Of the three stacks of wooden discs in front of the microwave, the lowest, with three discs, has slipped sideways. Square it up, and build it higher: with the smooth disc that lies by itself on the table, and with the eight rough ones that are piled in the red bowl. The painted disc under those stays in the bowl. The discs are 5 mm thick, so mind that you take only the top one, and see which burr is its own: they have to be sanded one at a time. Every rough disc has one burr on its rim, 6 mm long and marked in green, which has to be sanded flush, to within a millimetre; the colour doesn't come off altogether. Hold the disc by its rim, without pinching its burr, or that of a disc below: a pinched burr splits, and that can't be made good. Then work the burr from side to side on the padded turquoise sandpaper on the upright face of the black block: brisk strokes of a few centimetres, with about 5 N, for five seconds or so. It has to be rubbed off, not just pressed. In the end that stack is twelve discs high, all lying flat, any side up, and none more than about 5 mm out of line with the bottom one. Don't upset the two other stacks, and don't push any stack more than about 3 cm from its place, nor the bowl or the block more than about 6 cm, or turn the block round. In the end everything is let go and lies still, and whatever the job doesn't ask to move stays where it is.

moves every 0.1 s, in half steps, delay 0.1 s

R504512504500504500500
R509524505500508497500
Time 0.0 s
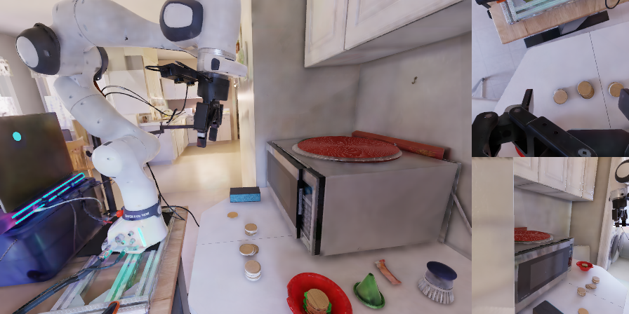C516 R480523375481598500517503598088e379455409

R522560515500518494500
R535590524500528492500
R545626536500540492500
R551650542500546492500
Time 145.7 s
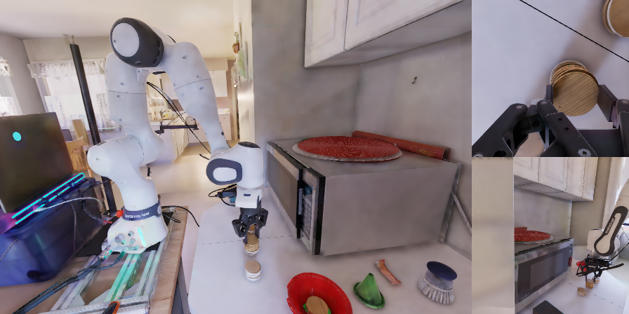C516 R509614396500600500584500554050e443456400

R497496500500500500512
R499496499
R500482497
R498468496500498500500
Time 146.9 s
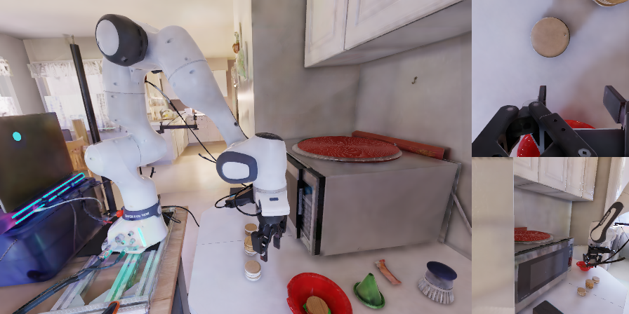C516 R523603364502600498568500574062e443457393

R628544384504464504500
R614548396504468504500
R585554428504476504500
R560558452504482504500
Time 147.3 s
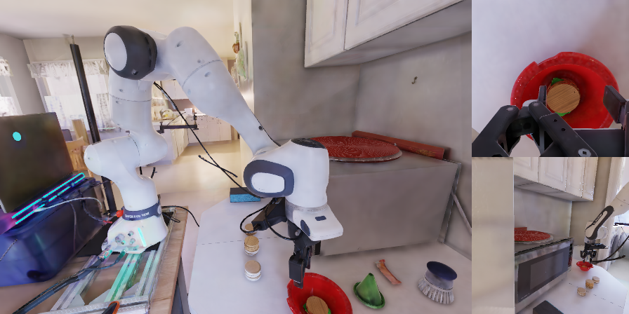C516 R540604347502600499555500584062e453465382

R537550477502488504500
R522538491502492504500
R513528498
R510520501
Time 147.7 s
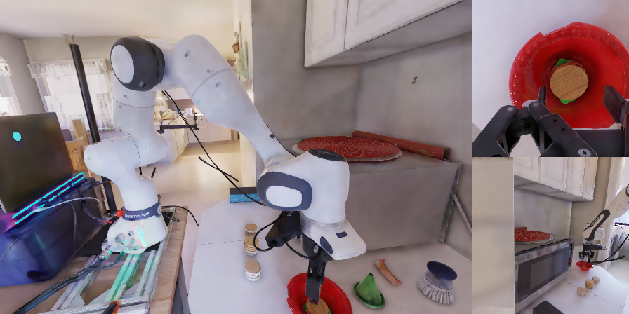C516 R545609342501600500551499586062e458471377

R507518501
R506518503
R506518503
R506514503
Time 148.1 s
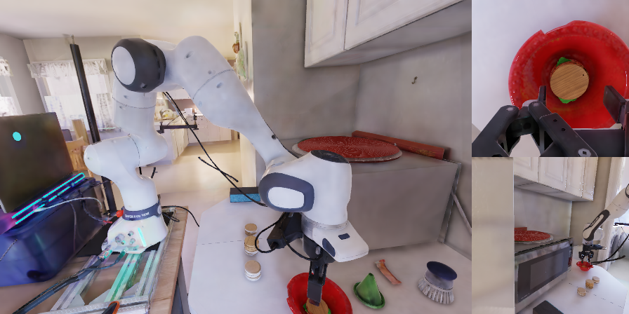C516 R545610342500600500550499587062e458472377

R504510501
hold
hold
R497496497
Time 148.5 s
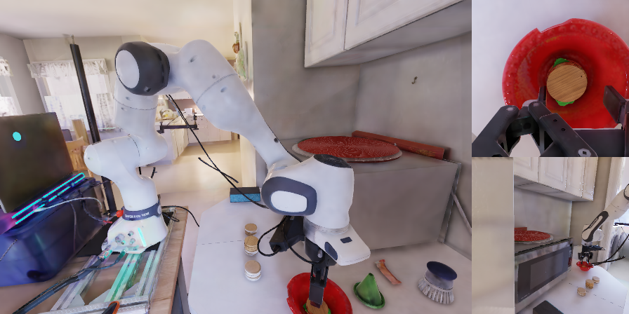C516 R546612343500600501549499587062e460473377

R496496499
R497496500
R496496502
R497496503
R497496503
R497496503
R496496502
R496496502
R496496502
R496496502
R496496502
R496498502
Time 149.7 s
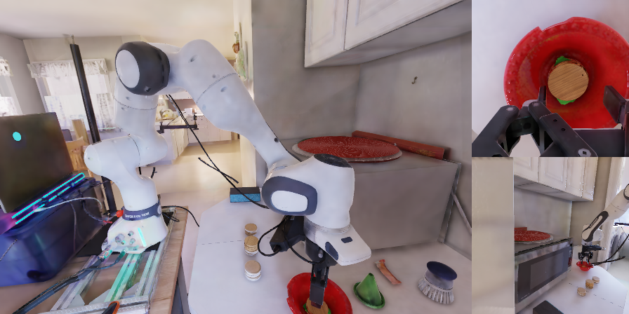C516 R546611342500600500549500587062e460473377

R496500502
hold
hold
hold
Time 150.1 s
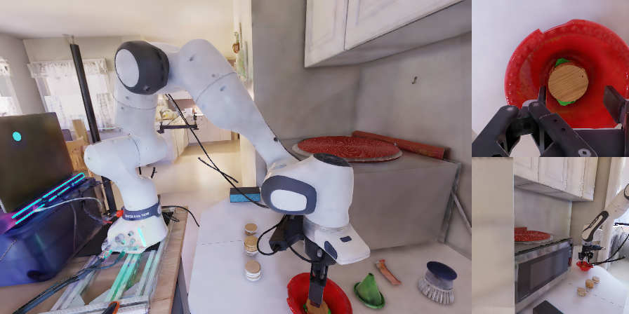C516 R546611342500600500549500587062e460473377

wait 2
R503520497501510499500e513510501
R503554494501528499500e533528506
R505572494499536499500e546538509
R513566498500528497500e543536507
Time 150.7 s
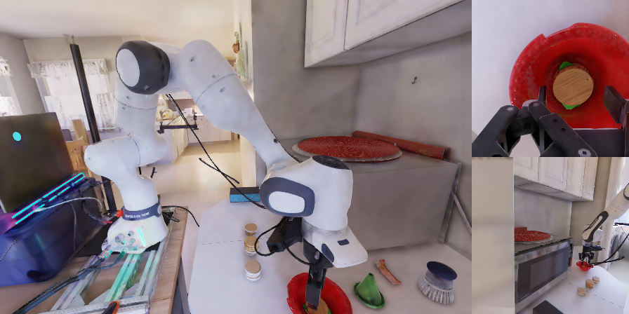C516 R544613341499600500554500584062e460473378

R519550503500518497500
R520530502501510496500
R521518498501508496500
R521512498501506496500
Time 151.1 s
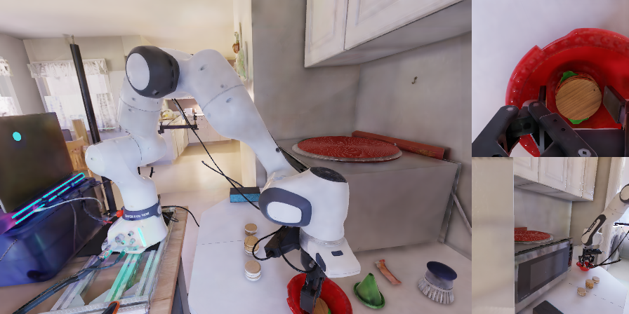C516 R543619342498600500560501580062e464476379

R521514498501506496500
R520514499
R514514499
R508510500
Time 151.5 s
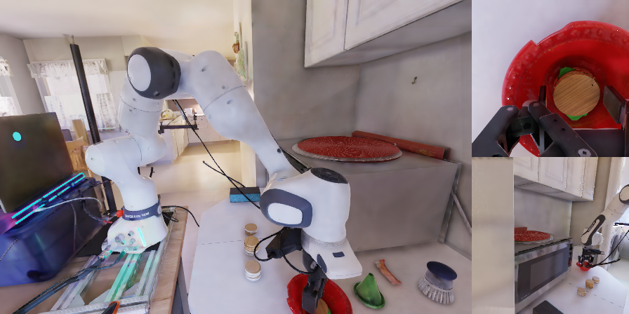C516 R545619342500600500562500579062e465476379

R504506498
hold
hold
R499496501
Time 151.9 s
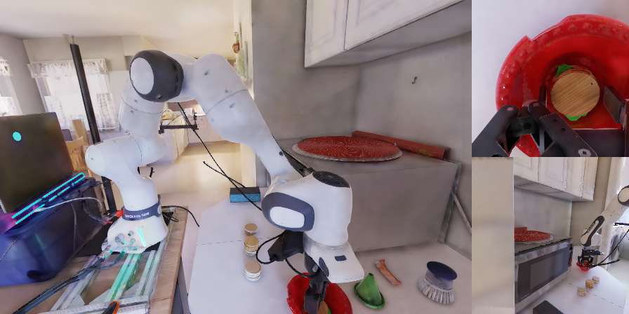C516 R546621341500600500562500578062e466478378

R499496501
R496496502
R496496502
R496496502
R496496502
R496496502
R496496502
R496496502
R496496502
R496496502
R496496502
R496498502
R496498502
R496500502
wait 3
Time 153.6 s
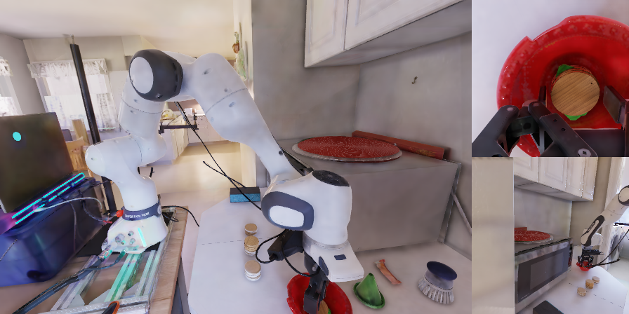C516 R546620342500600500562500578062e465477378

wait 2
R500500500500500500473
R500500500500500500473
R500500500500500500477
R500500500500500500485
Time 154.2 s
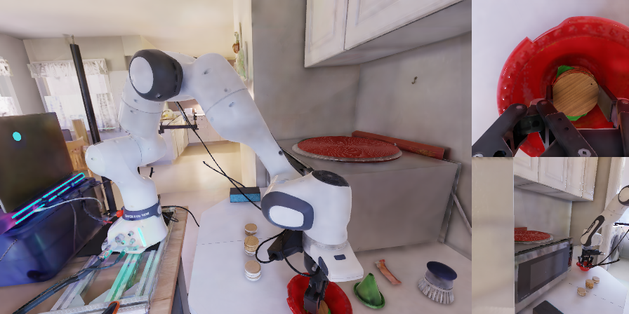C516 R546620342500600500562500578050e465477378

R500500500500500500485
R500500500500500500485
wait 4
R500484500
R500470500500498500490
R488432516500478500490
R475402534500458500490
R441412582501436501490
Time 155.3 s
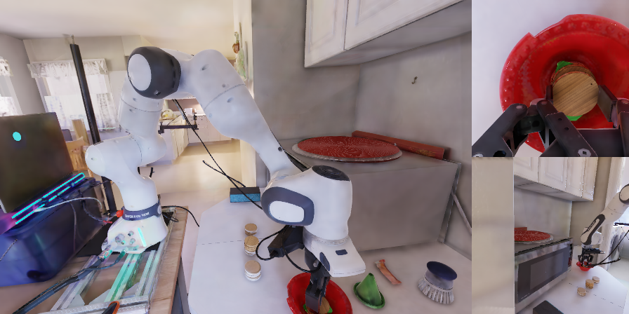C516 R546616342501600500559500581050e463475380

R410434619499422501490
R383464645499416501490
R372484654497412500490
R374492655497410497490
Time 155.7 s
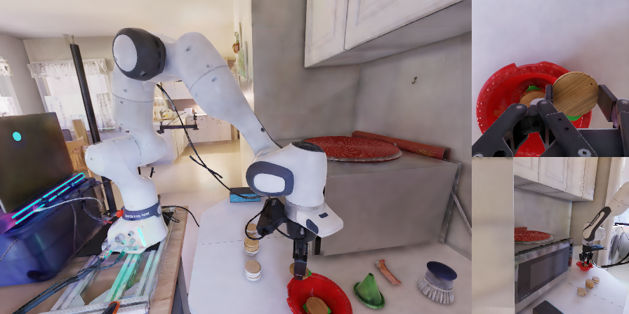C516 R536607360499600502526498597050e453464387

R378492651496410496490
R388488652496410496490
R398486653496410496490
R415484658495410493490
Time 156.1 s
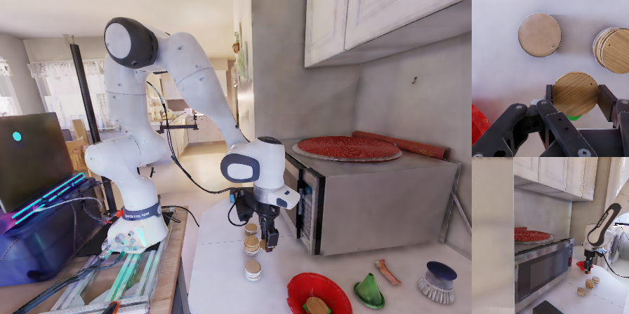C516 R519608385498600503481497598050e443456396

R431484664495412493490
R451484672498412493490
R465486677498412493490
R486486680501412493490
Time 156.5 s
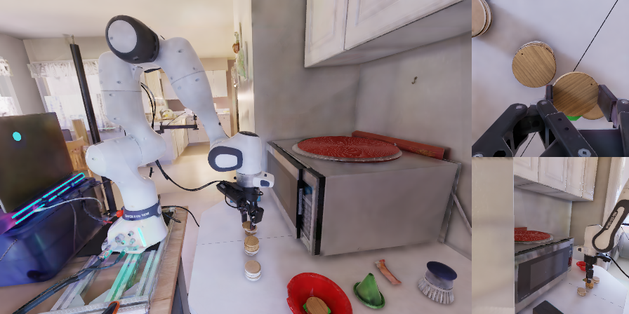C516 R507607411497600501440498580050e436452406

R501488685501412493490
R515490688503412494490
R525492691503412494490
R531508691503414497490
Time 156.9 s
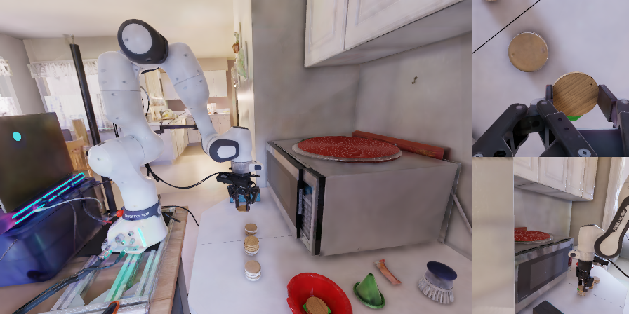C516 R503606439499600499411500546050e435452413

R532526690504416501490
R529556657504436504490
R527580628506458505490
R526582587506480505490
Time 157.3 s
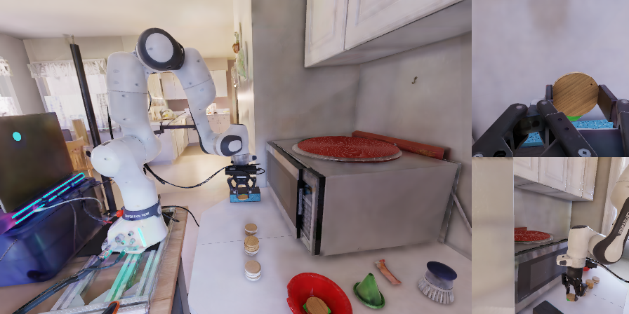C516 R504607463502600498400502507050e443455416

R527574560504492504490
R527550541506498503490
R527530533
R525514529
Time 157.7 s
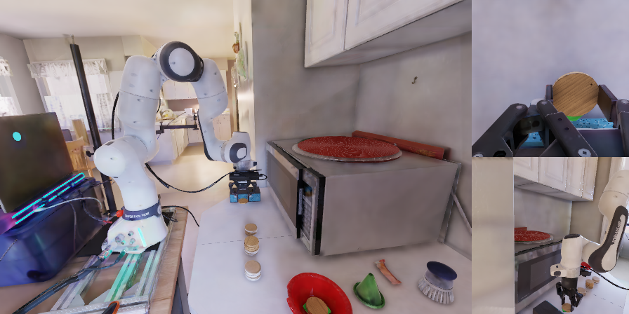C516 R504616469498600498400498501050e455462417

R524508524
R522506523
R521506522
R516506521
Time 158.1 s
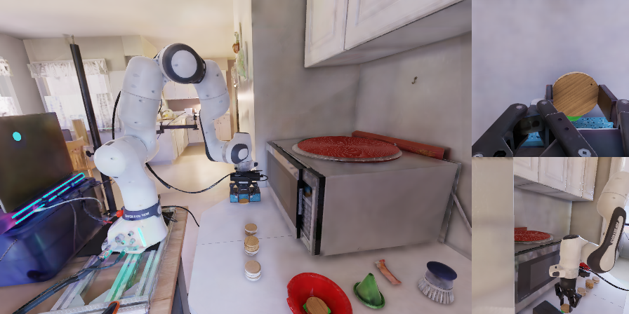C516 R506617470499600499400499501050e456463417

R511506515
R506506508
R503504503
hold
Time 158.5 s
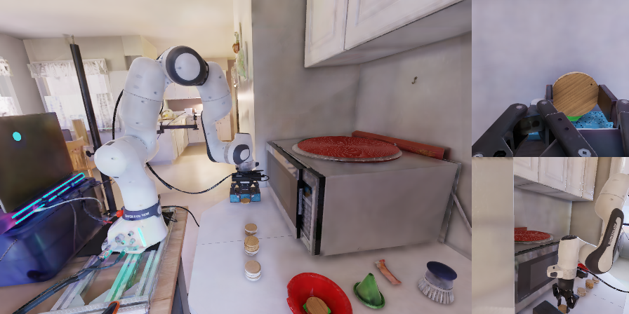C516 R508618472499600501400499501050e458464417

hold
R499496499
R499496499
R499496499
R499496499
R499496499
R499496499
R499496499
R499496499
R500496497
R500496497
R500496497
R499496499
R497498497
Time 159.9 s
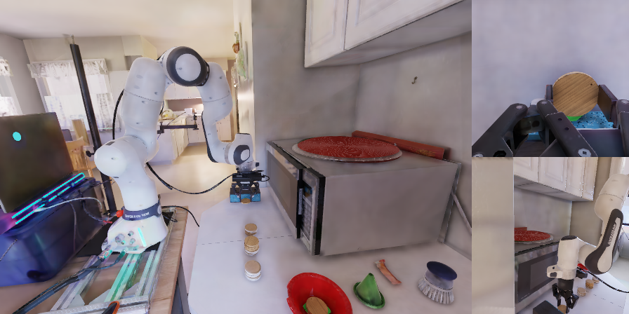C516 R508618473500600501400500501050e459464417

R497498497
R471500506
R445502515
R481502518
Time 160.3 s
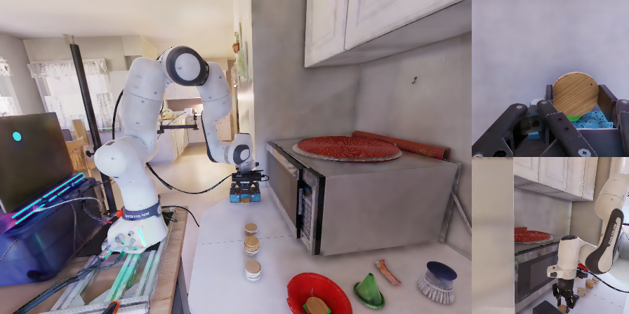C516 R507618473499600501400499501050e458464417

R526500519
R571498517
R579500518
R533504520
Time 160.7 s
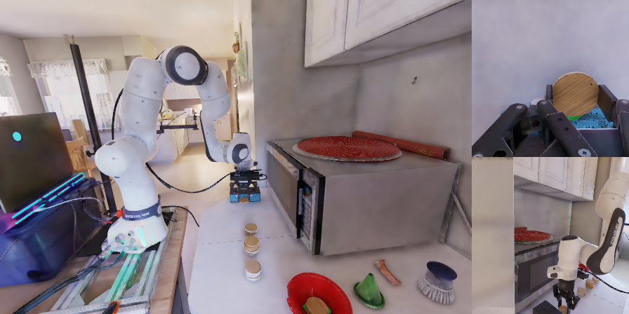C516 R507617474500600500400500502050e457464418

R480512522
R436516523
R432514524
R476510524
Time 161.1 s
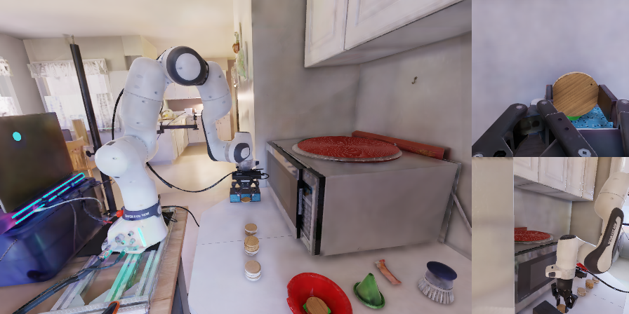C516 R507617474500600499400500502050e458464418

R528502526
R571500527
R576502526
R534506528
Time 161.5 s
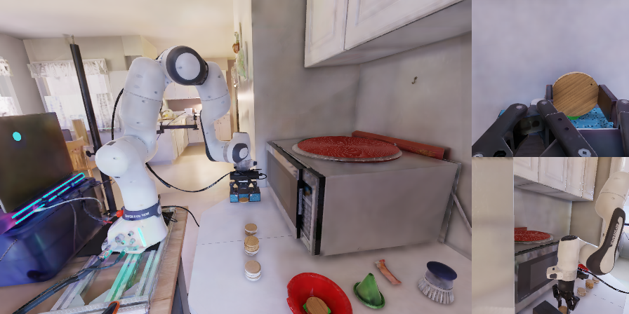C516 R507617474500600498400500502050e457464419

R484512529506498503490
R443512529506496503490
R435512530506496503490
R474508531
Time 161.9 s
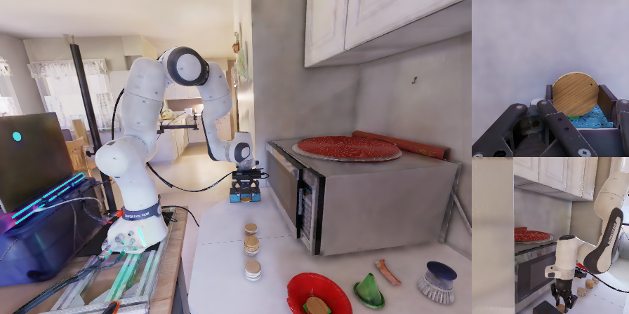C516 R507617475500600498400500502050e458464419

R524504533
R567502534
R574502535
R534504537
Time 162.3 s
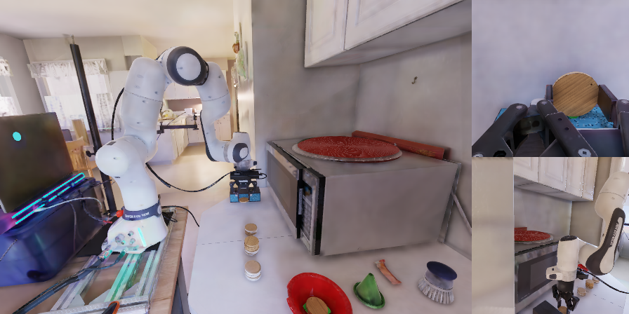C516 R507617475500600498400500501050e458464419

R486510536506498503490
R445510536506498503490
R438510535506498503490
R476508535507498501490
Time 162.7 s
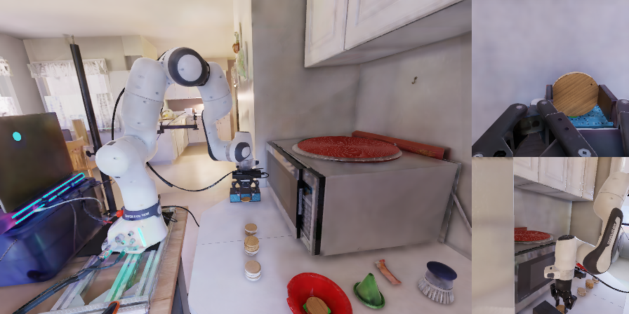C516 R507617475500600497400500502050e458464419

R523504534507498501490
R562502536507498501490
R571502535507498501490
R534504537507498501490
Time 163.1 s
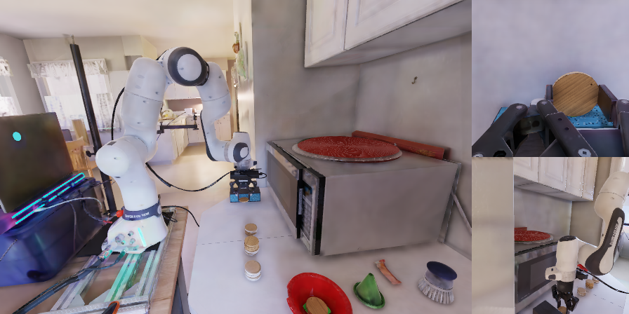C516 R507617475500600497400500501050e458464419

R486508536509498502490
R445510536509498502490
R436510537509498502490
R473508535507498501490
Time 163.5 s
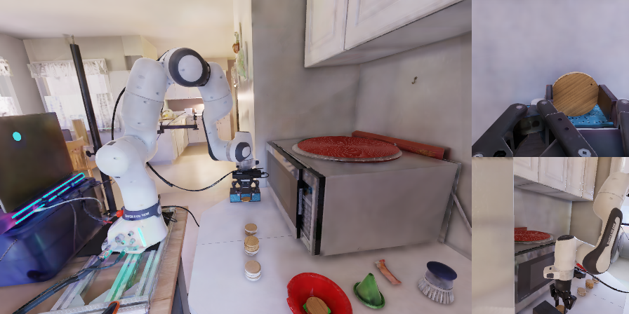C516 R507617476500600497400500502050e459465419

R521504536506498500490
R562502536506498500490
R570502537506498500490
R534504540507498501490
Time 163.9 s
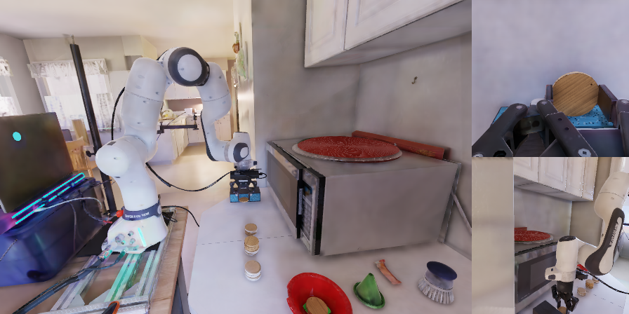C516 R507617476500600497400500502050e458464419

R487508537507498501490
R448508536509498502490
R439508537509498502490
R475508536507498501490
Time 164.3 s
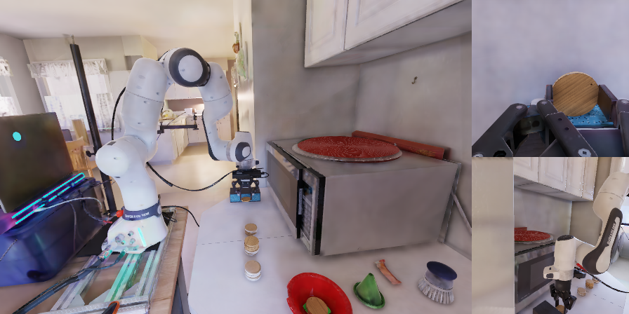C516 R507617476500600497400500502050e459465419

R521504536508498500490
R561502537508498500490
R568502538508498500490
R534504540508498500490
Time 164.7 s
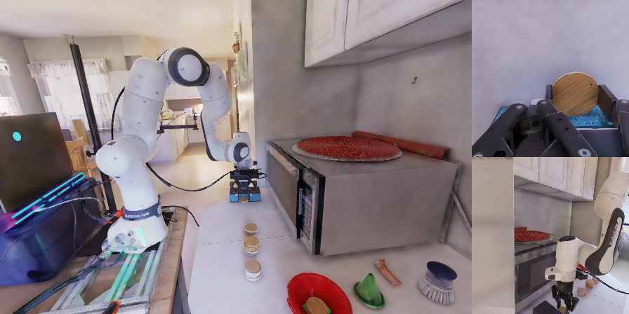C516 R507617476500600497400500502050e458464419

R496508540507498501490
R466508540507496501490
R452508540507496501490
R442508539507498501490
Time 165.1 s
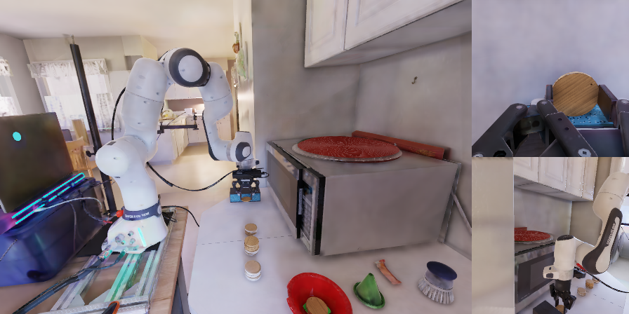C516 R508617476500600497400500502050e459465419

R459506539507498501490
R480504539507498501490
R496502540508498500490
R505502539508498500490
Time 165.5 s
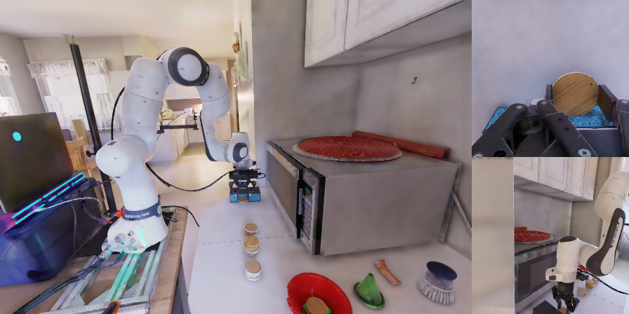C516 R505618476500600497400500502050e458464420

R512502541508498500490
R517502540508498500490
R522502542508498500490
R524502541508498500490
R524502541508498500490
R524502541508498500490
R523502543508498500490
R523502543508498500490
R500500500500500500490
hold
hold
R500500506
R500500506
R500500506
R500500506
R500500506
R500500506
R500500506
R502500504
R502500504
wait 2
R501500490506500500490
R502500474510500501490
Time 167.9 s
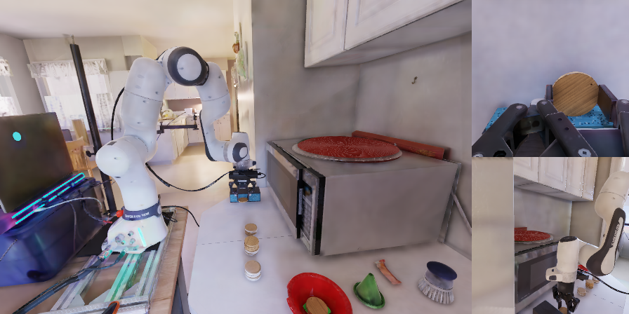C516 R505618475500600496400500502050e457464419

R503494432510516501490
R505490391507530501490
R505480341503552500490
R502470312500564500490
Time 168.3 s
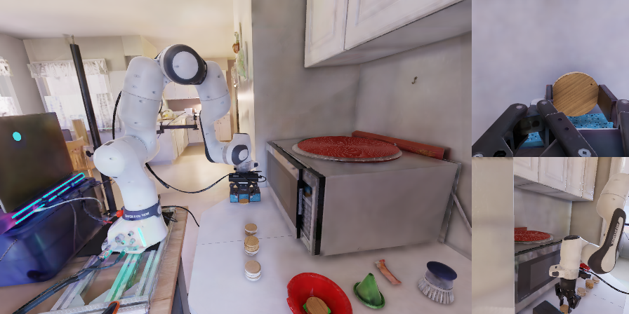C516 R506618468499600501401499512050e456463415

R498462295499574499490
R497458291497576500490
R494456291497578500490
R493456295497578500490
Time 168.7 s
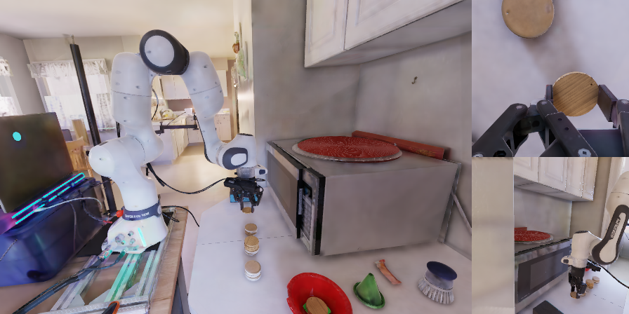C516 R509614441499600502412498548050e448457408

R490458301497576500490
R489460305497574500490
R485470327496564502490
R485478351497556503490
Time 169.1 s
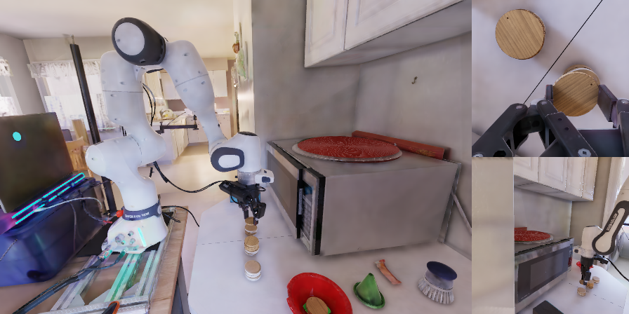C516 R511608413501600502438499578050e439453405

R483500397499542504490
R480520436500532506490
R482530467502520504490
R485538481502512504490
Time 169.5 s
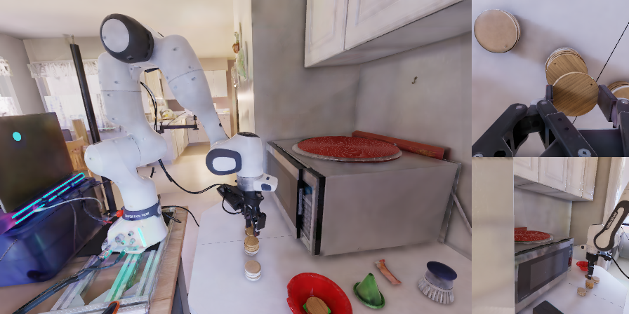C516 R511607398502600500455501589050e436453403

R488538486502506504490
R491534489
R494528489
R497522489
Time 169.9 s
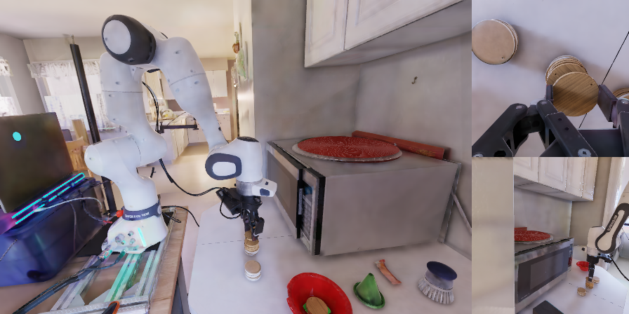C516 R509610397501600500457500590050e439454400

R498518490
R498514490
R498512490
R498512490
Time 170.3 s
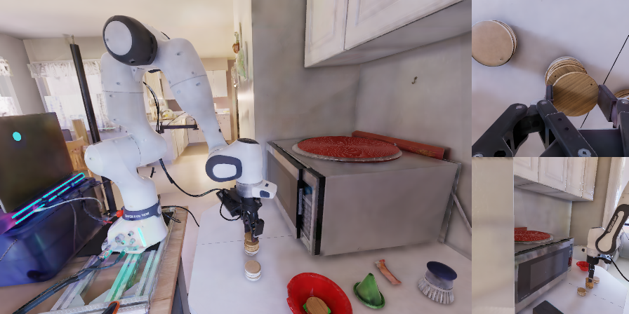C516 R509611397500600500458500591050e440454399

R497512489
R498510490
R500508494
R501504499
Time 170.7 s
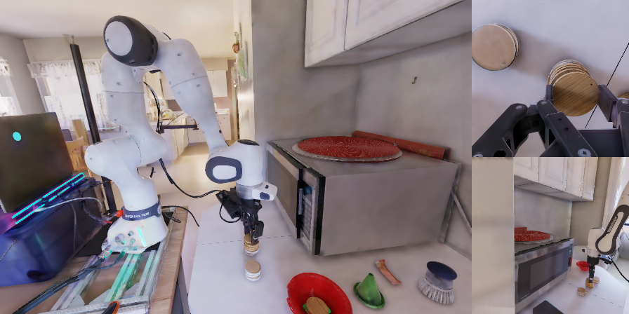C516 R509612396500600500458499591050e441455399

hold
hold
hold
hold
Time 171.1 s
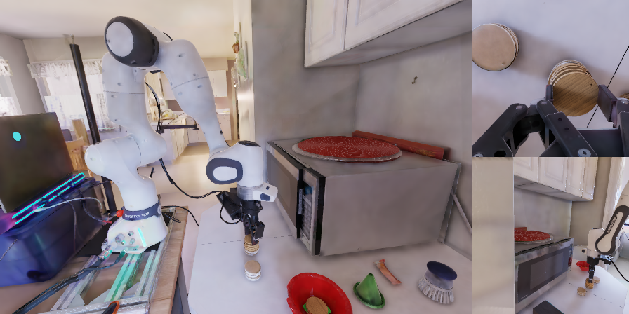C516 R509613396500600501458499591050e442455398

hold
R499498499500500500514
R499498499500500500511
R499496499500500500511
R499496499
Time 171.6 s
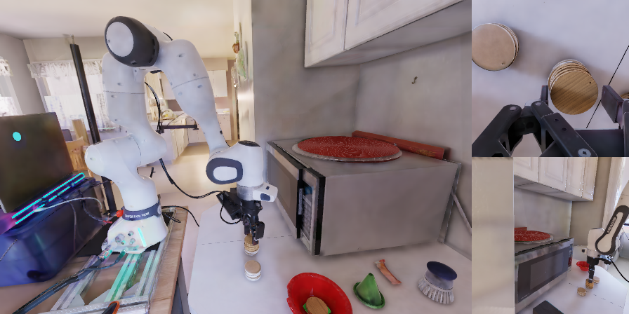C516 R509613396500600501458499591060e442455398

R500482497
R500468494500502500500
R524458459500522500500
R546450423500540500500
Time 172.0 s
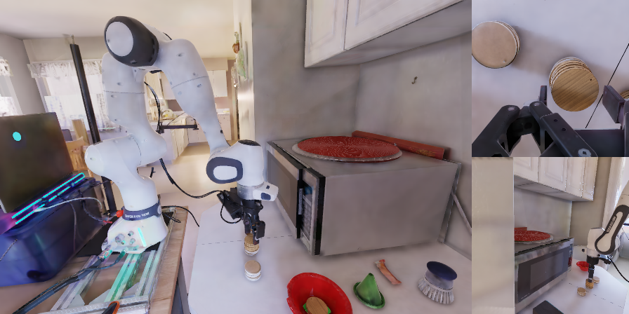C516 R510612395500600501460499592061e441455398

R571462381499558501500
R590480355500570503500
R599498344503576506500
R609516342506580505500
